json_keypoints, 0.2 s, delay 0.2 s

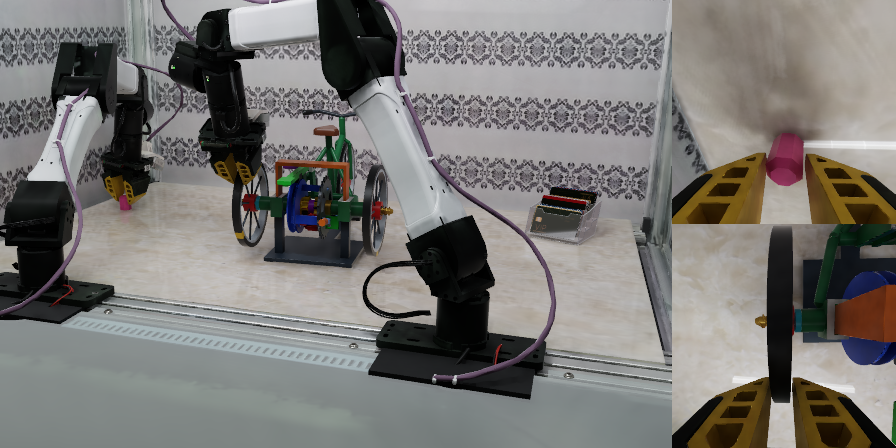R 229 93 146, 36 4 -93, 7 -100 -1, 12. L 479 471 26, 3 14 -99, -10 -99 -14, 24. Camera -865 -412 398, 92 29 -27, 30 -95 1
{"right": {"points": [185.2, 88.4, 258.0, 227.4, 108.6, 146.3, 229.8, 76.7, 146.0]}, "left": {"points": [475.4, 454.5, 145.2, 476.6, 449.8, 23.3, 480.9, 492.8, 29.5]}}

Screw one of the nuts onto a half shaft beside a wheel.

{"right": {"points": [185.7, 89.2, 252.7, 226.0, 102.7, 140.0, 227.6, 82.7, 140.0]}, "left": {"points": [461.6, 446.5, 177.1, 463.6, 434.5, 57.3, 464.7, 454.4, 57.0]}}
